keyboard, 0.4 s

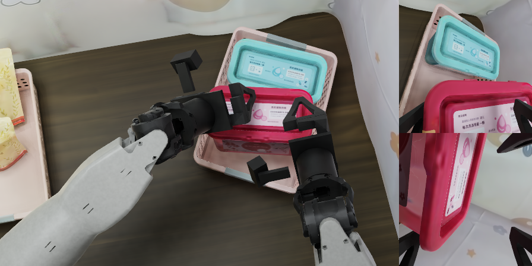R 177 1030 317, -4 51 86, -26 -84 48, 90. L 51 1062 366, 56 66 50, 78 -62 -5, 90. Camera 1257, 0 96 28, 100 0 0

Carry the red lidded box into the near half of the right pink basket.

R> d1 f34 x1 L> d3 f23 w2 x1
